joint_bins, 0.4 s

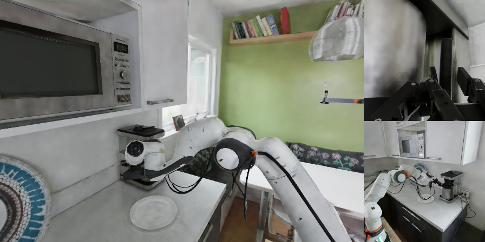R joints 6 37 -7 -81 -62 148 87, 860 -69 151, 62 -53 -58, 65 76 0, 30. Camera 113 601 613, 52 -83 -20, -85 -53 1

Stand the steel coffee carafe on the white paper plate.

125 136 128 137 130 129 125 86
